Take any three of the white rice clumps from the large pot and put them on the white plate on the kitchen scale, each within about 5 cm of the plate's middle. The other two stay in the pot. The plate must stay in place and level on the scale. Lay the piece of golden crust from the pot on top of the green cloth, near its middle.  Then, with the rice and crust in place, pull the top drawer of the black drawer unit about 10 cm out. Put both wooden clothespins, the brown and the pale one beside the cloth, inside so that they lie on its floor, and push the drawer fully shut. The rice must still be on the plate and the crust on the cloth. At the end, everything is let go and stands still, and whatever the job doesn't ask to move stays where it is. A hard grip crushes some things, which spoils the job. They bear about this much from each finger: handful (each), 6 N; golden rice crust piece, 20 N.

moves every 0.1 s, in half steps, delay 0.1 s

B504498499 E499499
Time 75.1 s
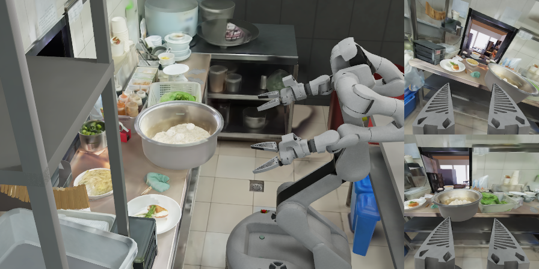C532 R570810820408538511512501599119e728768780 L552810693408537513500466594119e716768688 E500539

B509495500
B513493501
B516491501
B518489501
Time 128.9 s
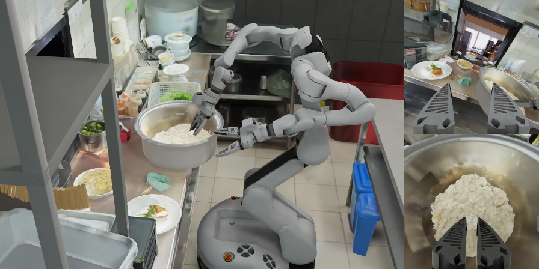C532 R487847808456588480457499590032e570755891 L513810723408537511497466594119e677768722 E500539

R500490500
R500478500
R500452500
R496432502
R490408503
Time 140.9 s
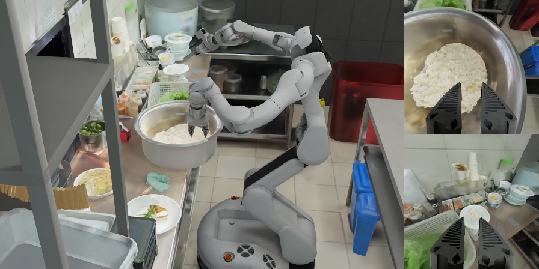C532 R477801944435563544556499583043e608771899 L493837785501592538600500498059e536746684 E500539

L500508502498502500500
L502510502
L498508504
L498508502
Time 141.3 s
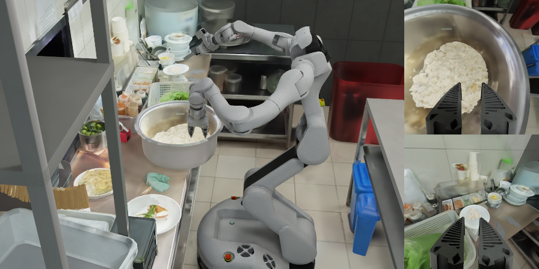C532 R477801944435563544556499583043e608771899 L493838785501593537600500498059e535746684 E500539

L500506500
L500506500e498492500
L500504500e498492500
L496498500
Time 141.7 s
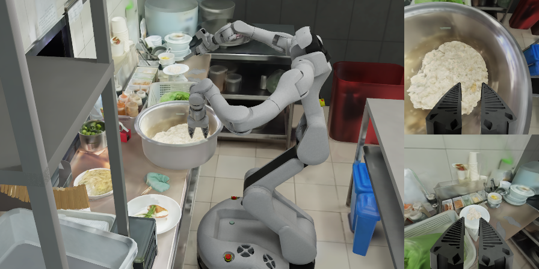C532 R477801944435563544556499583043e608771899 L493840785501593537600500497059e535746685 E500539

L496498500
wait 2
L498504500
L498508500
L500512500
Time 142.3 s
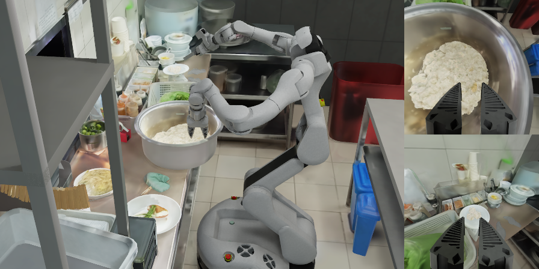C532 R477801944435563544556499583043e608771899 L493840785501593537600500497059e535746685 E500539

L502512500
L502512500
L502516500
L504518500
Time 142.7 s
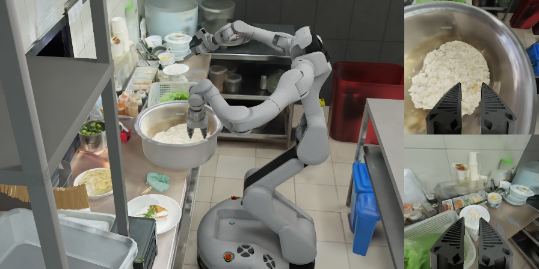C532 R477801944435563544556499583043e608771899 L492841785500593537600501497059e535746685 E500539

L504514502
L504514502
L504516502
L504518500
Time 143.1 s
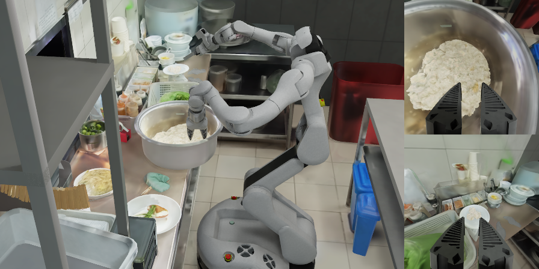C532 R477801944435563544556499583043e608771899 L492843785500593537600501497059e535747685 E500539

L504514500
L504514502
L504516502
L506518501e498498502
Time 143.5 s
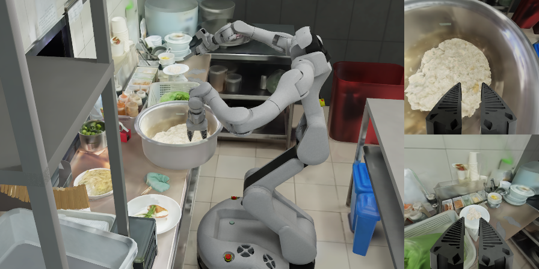C532 R477801944435563544556499583043e608771899 L492844785500593537600501497059e535748685 E500539

L506514499e498494502
L500506500500500500478
L498510500500500500478
L502514500500500498491
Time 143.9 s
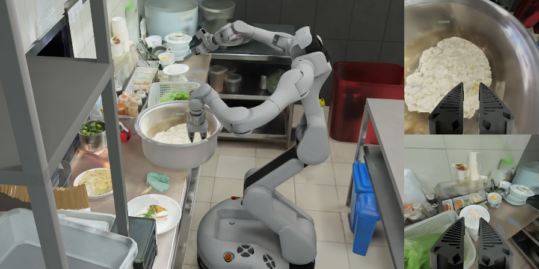C532 R477801944435563544556499583043e608771899 L492847785500593537600501497040e535748685 E500539

L504512500
L506510501500500498495
L506508501500500500495
L506506501
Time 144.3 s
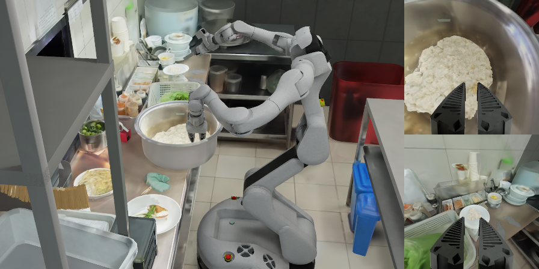C532 R477801944435563544556499583043e608771899 L492848785500593537600500498033e535748686 E500539

L506504499
L506504499
L504504500
L504504500
L504506500
L500500500
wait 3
L500498500
hold
L500488500
L500478500
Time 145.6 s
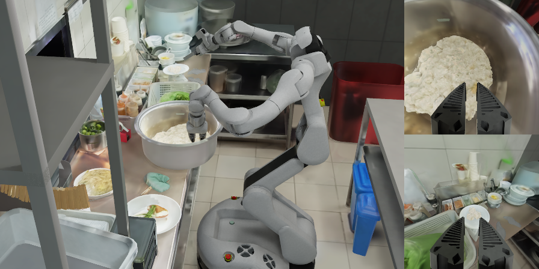C532 R477801944435563544556499583043e608771899 L492848785500593537600500498031e535748685 E500539

L498452500
L496432500
L492412501
L492400499
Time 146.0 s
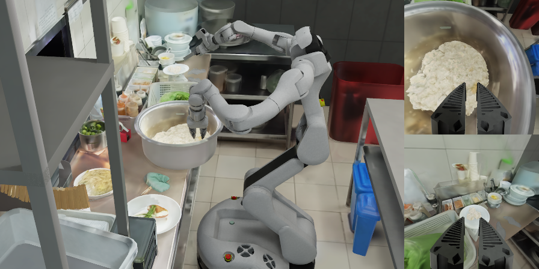C532 R477801944435563544556499583043e608771899 L493837786502593537600499497031e535743685 E500539

L490434499
L492474499
L498496500
L498496500
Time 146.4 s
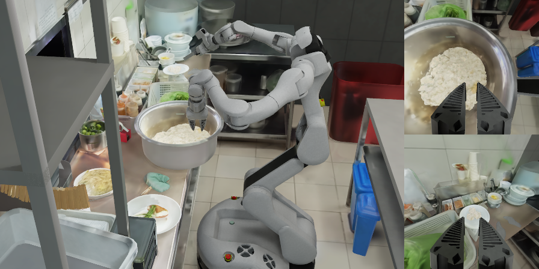C532 R477801944435563544556499583043e608771899 L492828785501593537600500497031e534739684 E500539

L498496500
L498496500
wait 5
L495496495500498502500
L492492487502496502500
L485486472502492500500
L481482462502490500500
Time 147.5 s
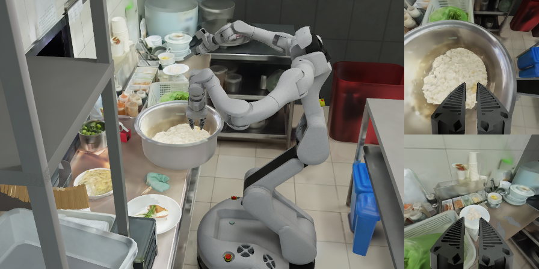C532 R477801944435563544556499583043e608771899 L491826784499592538600501499031e535738682 E500539

L476474452504486502500
L473472445504484502500
L471476441504484500500e531476460
L471474441504484500500e530474464
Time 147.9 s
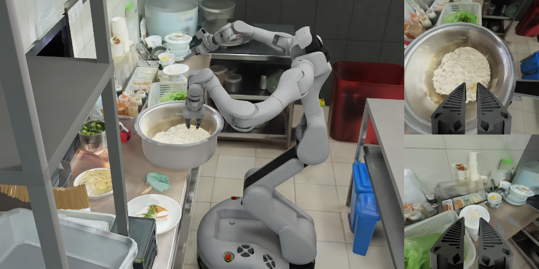C532 R477801944435563544556499583043e608771899 L486820775495591541600502509031e540736675 E500539

L461466440504484503500
L463466444504484503500
L463478444504484502500
L463488444506482501500
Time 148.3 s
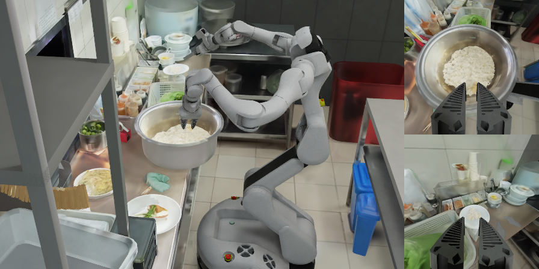C532 R477801944435563544556499583043e608771899 L479812763489589543598502521031e547732668 E500539

L459498444506482501500
L457510443504482502500
L455514443506482501500
L455518443506480501500
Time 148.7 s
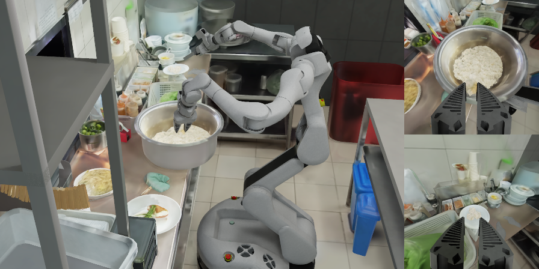C532 R477801944435563544556499583043e608771899 L471811753482587545595502532031e552731665 E500539

L455520443506480501500
L455520445506480499500
L455518443506480499500
L455516445506482501500
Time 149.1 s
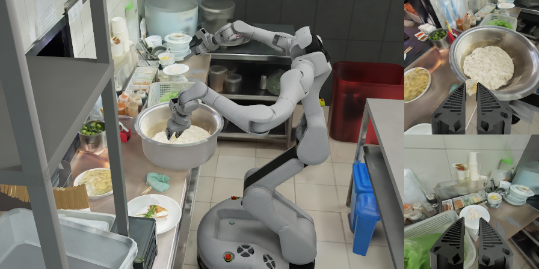C532 R477801944435563544556499583043e608771899 L462814742475585546589501545031e555732662 E500539

L455520447504482502500
L458524449504482502500
L463534460504488502500
L470546467504492500500
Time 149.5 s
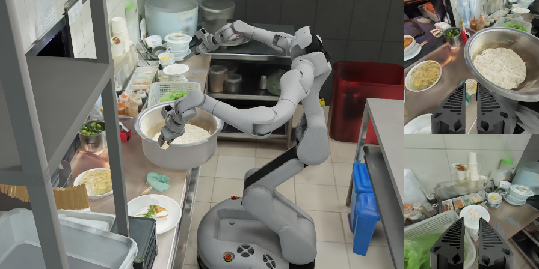C532 R477801944435563544556499583043e608771898 L453817732469583546583500556031e556734662 E500539

L478562481e493538507
L483572490e491544511
L494584501
L492582499
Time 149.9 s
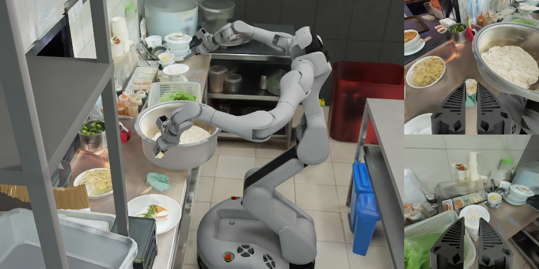C532 R477801944435563544556499583043e608771898 L447827728467582546581500558031e555740663 E500539

L489578495
L489576495
L494548499
L498544500
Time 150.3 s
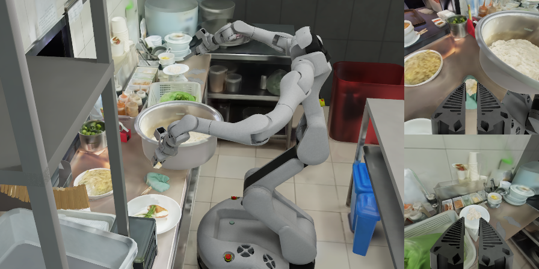C532 R477801944435563544556499583043e608771898 L445840727467582547581499558031e552745666 E500539

L496548497
L500542498
L500534500
L500534500
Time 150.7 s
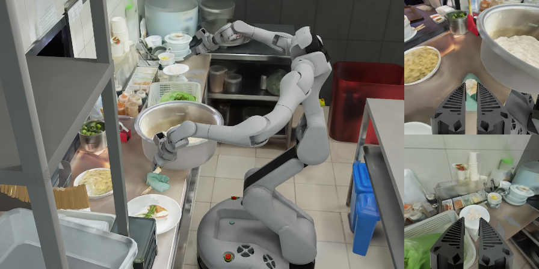C532 R477801944435563544556499583043e608771898 L444847727467582547581499558031e551748668 E500539

L504536500
L504524500e504518502
L504522498
L508526501
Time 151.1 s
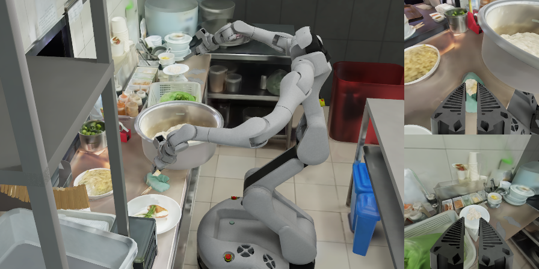C532 R477801944435563544556499583043e608771898 L443850727467582547581500558031e550751669 E500539

L506524499
L504520500
L504520500
L504520500
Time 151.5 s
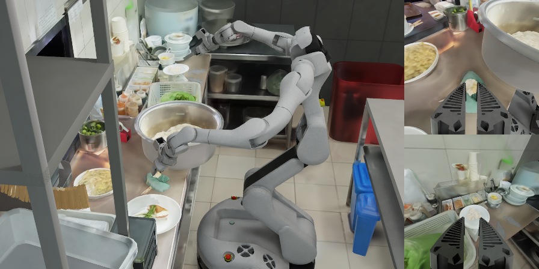C532 R477801944435563544556499583043e608771898 L444853727467582547581499558031e550752669 E500539

L504520498
L504516498498500500517
L504512498498500500517
L504510500498500500509
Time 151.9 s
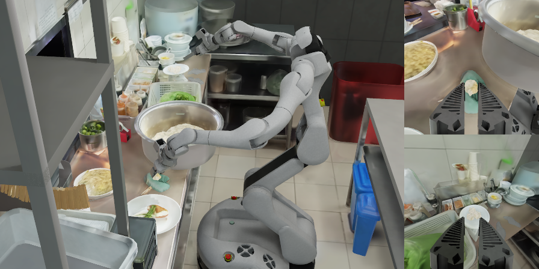C532 R477801944435563544556499583043e608771898 L444855727467582547581499558042e550753670 E500539

L504508498
L506508497
L504506498
L502504498
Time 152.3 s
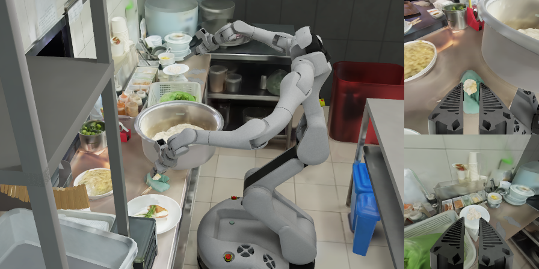C532 R477801944435563544556499583043e608771898 L444855727467582546581500558046e550753670 E500539

hold
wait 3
L500492498
L502486496
L499472488498498502500
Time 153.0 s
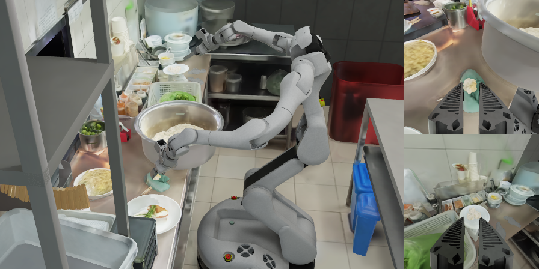C532 R477801944435563544556499583043e608771898 L444856727467583546581500558046e551753669 E500539

L498458484498498504500
L494456466493496511500
L494460452488492516500
L495470440480488518500
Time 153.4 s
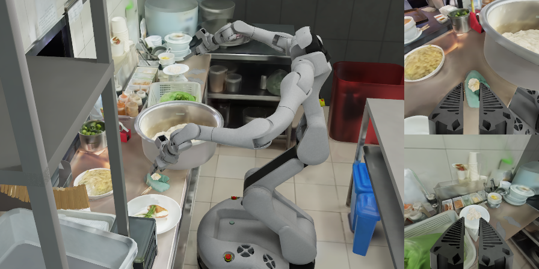C532 R477801944435563544556499583043e608771898 L443847722461582542579507560046e555749665 E500539

L496480432476488521500
L496484430477488523489
L495486426475486525489
L497490426475486525495e544506481
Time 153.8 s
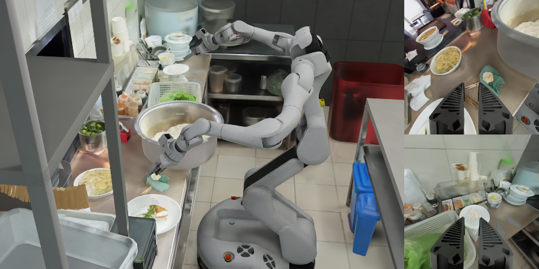C532 R477801944435563544556499583043e608771899 L440840706441578521568534565035e564746659 E500539

L498490430475486523500e539514485
L508510433474486519500
L504502433474486521500
L493488428475488525500
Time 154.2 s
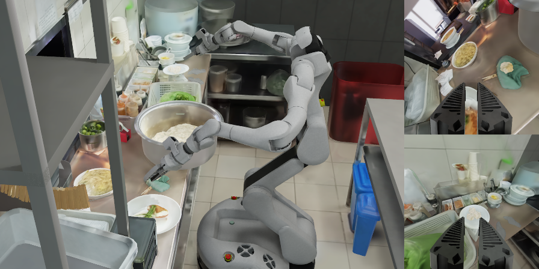C532 R477801944435563544556499583043e608771899 L437836691426567500553557563035e571747656 E500539

L494490430475488525500
L494488434475490525500e524536497
L496490436475494523500e526542499
L511516436476498519500
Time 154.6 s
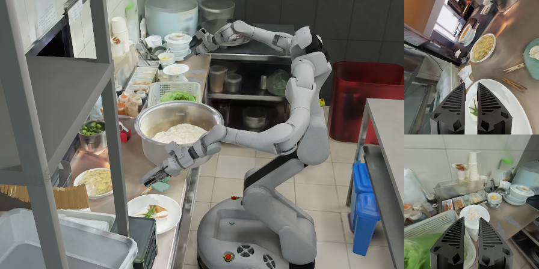C532 R477801944435563544556499583043e608771899 L435830677416552484536576554035e574750656 E500539

L508514435474500519500
L504506431472504519500
L504506431472506519500
L502502429470506520500e523538503
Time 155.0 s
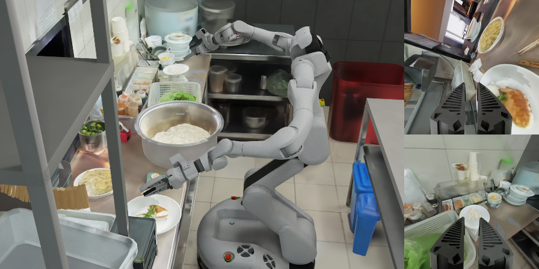C532 R477801944435563544556499583043e608771899 L435831662408532476523591535035e578755655 E500539

L502502429470504520500e521548506
L512520430474504517500
L506514435474504517500
L501504460485502510500
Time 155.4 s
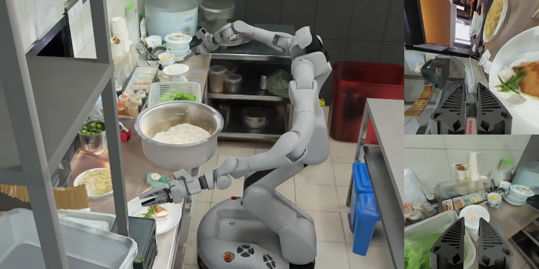C532 R477801944435563544556499583043e608771899 L436830649405515474511598515035e580761656 E500539

L494500468493502507500
L492494465491504509500
L494500463491502509500e499526510
L493498479495502507500e501522508
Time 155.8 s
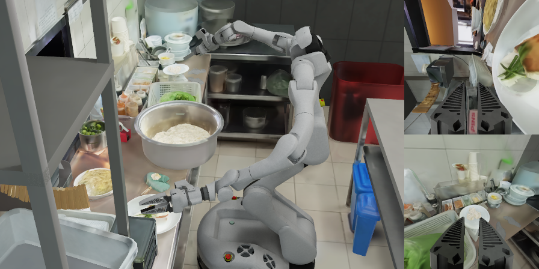C532 R477801944435563544556499583043e608771899 L436831640404507475506600505035e580765658 E500539

L496500482
L496498482498500502500
L494494483
L493496489
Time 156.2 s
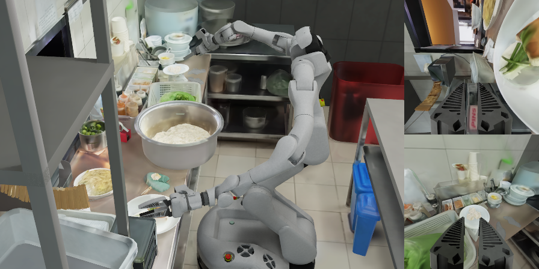C532 R477801944435563544556499583043e608771898 L436831635403504474504600503035e580767659 E500539

L495498493500502502500
L496500497
L496500497
L493498495
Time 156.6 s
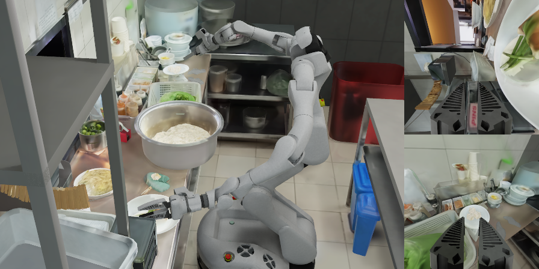C532 R477801944435563544556499583043e608771898 L435831633403503475503600502035e579768659 E500539

L495500495
L496500498
L496500502
L497500504
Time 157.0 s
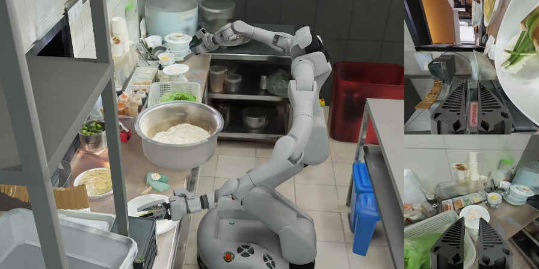C532 R477801944435563544556499583043e608771898 L435831631403503475503600502035e579768659 E500539

L497500506
L497500506
L498500504
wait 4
L498502498
hold
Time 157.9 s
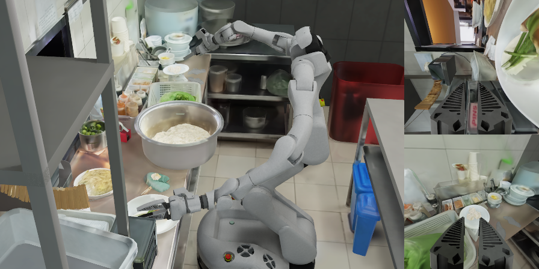C532 R477801944435563544556499583043e608771898 L435831632403503475503600503035e578768660 E500539

L497500492
L497502490
L497502488
L497502488
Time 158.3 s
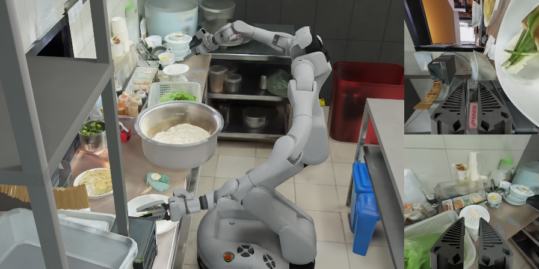C532 R477801944435563544556499583043e608771898 L434831631403503475503600503035e578768660 E500539

L497500490
L499500490
L499500490
L499502490
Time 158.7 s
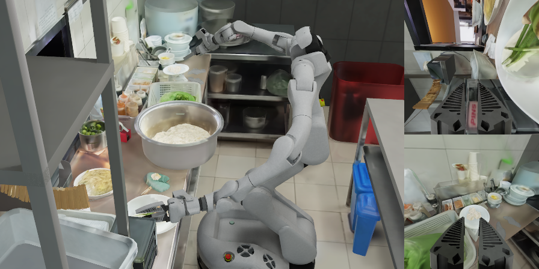C532 R477801944435563544556499583043e608771898 L434831629403503475503600503035e577768660 E500539

L497500490
L497500490
L499498490
L499500492
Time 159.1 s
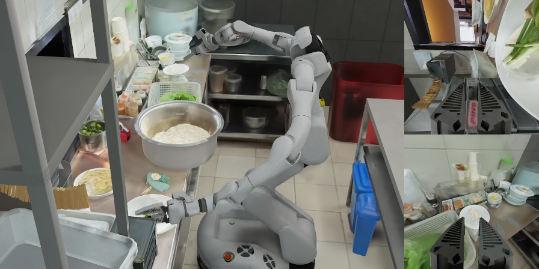C532 R477801944435563544556499583043e608771898 L434832628403503475503600503035e576769661 E500539

L499500492
L499500492
L499500490
L499500490
